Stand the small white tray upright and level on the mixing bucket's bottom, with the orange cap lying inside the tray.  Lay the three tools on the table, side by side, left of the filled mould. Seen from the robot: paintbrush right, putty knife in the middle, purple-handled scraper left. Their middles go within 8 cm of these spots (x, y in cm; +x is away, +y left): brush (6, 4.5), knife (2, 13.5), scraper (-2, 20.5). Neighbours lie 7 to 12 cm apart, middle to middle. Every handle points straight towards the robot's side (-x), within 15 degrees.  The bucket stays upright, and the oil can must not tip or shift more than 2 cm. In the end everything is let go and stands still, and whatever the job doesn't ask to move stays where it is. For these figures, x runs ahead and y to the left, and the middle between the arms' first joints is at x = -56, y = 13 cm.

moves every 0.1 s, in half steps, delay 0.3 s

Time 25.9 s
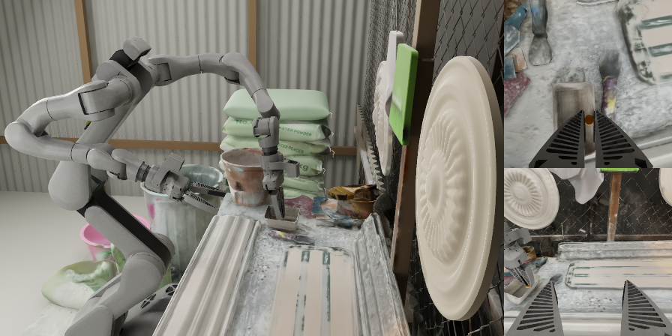C521 R475666613593535487486502401118e317618653 L526706666515598490463496407015e482571734

L500500500
L501490490
hold
hold
hold
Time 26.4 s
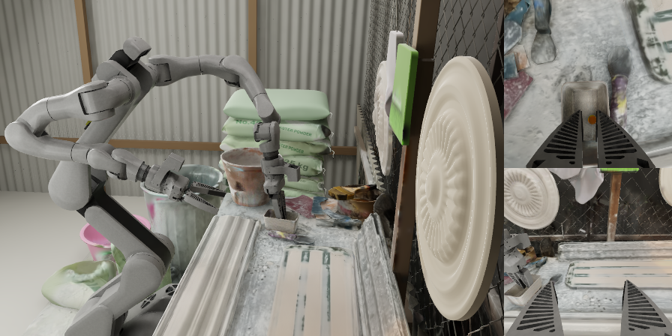C521 R475666613593535487486502401118e317618653 L527711670516598492462499407024e482573733

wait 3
L500488502498498502500
L498476502500496502500
L503468506
L503468506500496500500
L503478506
L505478505500498498517
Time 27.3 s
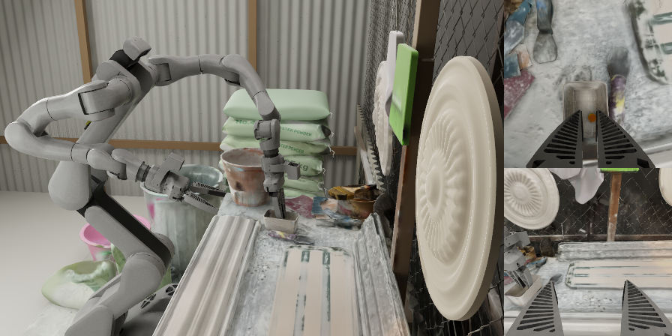C521 R475666613593535487486502401118e317618653 L527707670516599493464499407024e482572734

L504474503502498498517
L504472503500496500511
L504478501500498500525
L504484503500500500524
L502486502500500500536
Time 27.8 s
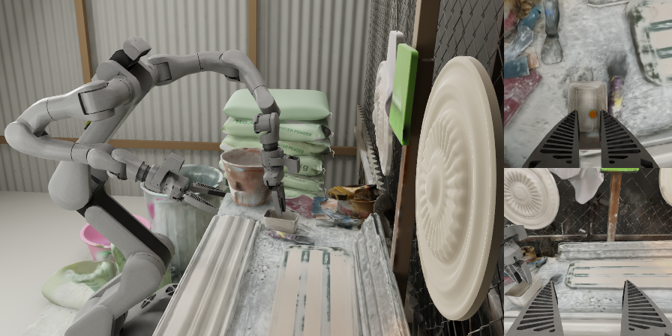C521 R475666613593535487486502401118e317618653 L527702671516599493467499406038e482568735

L502486502500500500525
L502486502500500500528
L502488502500500500518
L502494502500500500510
L502496502
